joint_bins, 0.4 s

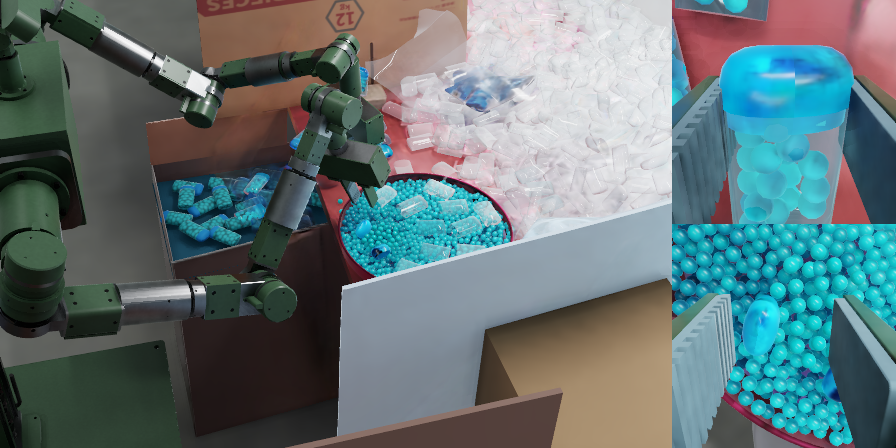R joints 163 -100 -115 -70 22 117 -11, 587 -60 139, 35 10 -93, 69 -70 18, 33. L joints -144 -101 125 -66 -18 113 -60, 636 175 51, 10 4 -99, 36 -93 0, 36. Camera 173 -1547 1461, 17 72 -67, 97 -24 0

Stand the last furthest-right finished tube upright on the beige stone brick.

128 128 128 128 128 128 128 97 145 133 165 78 166 135 100 29
